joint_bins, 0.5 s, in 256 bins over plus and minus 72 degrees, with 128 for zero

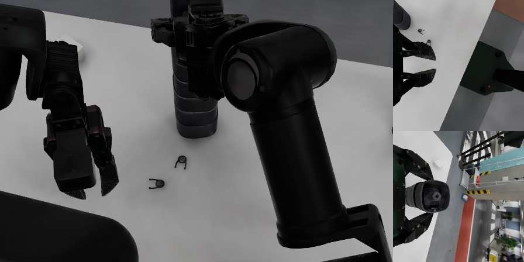R joints -47 -5 25 -95 -57 70 -43, 647 12 273, 78 25 -57, 30 -95 -1, 82. L joints -95 43 -112 -105 -1 -5 -69, 389 121 120, -11 -6 -99, -42 91 -1, 26. Camera -13 -144 951, 55 13 -83, 23 -97 0

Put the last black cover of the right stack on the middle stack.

125 121 137 130 117 119 123 111 128 128 128 128 128 128 128 72
